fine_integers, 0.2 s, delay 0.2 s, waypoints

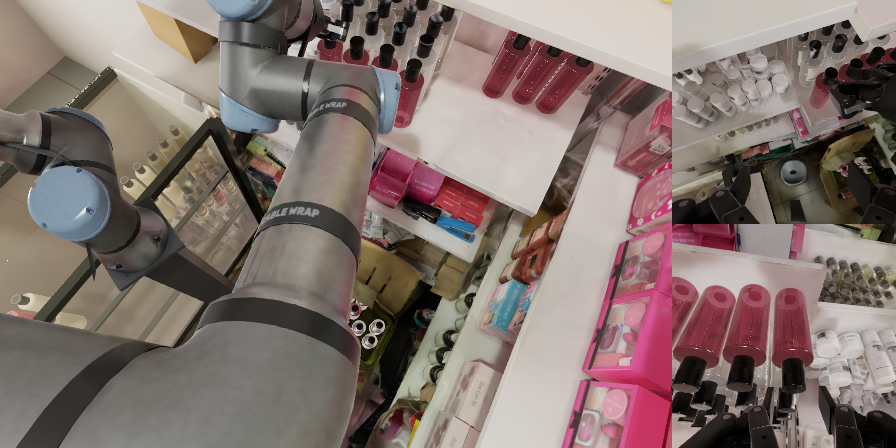R 532 267 181, 61 33 -72, -48 88 0, 45. L 371 365 302, 46 0 -89, 1 -100 1, 88. Camera 189 -182 645, 23 28 -93, 77 -64 0
53163,26659,18106,-5872,23186,2387,4450,37053,36509,30226,30505,240,7376,8758

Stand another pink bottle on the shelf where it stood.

50919,25550,21009,-5820,23193,2375,8755,37054,36508,30225,30505,241,7376,8760
